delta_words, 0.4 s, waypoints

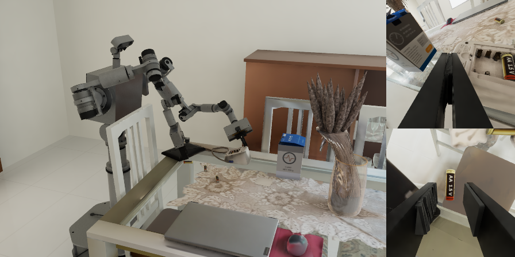R -41 789 1756, 34 94 1, 2 0 -100, 33. L 273 749 1829, 19 29 -94, -90 43 -5, 0. Camera 836, 0 34 94, 100 0 0

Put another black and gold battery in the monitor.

R right 6 down 19 away 1 cw 2 close 9 L right 0 tipaway 0
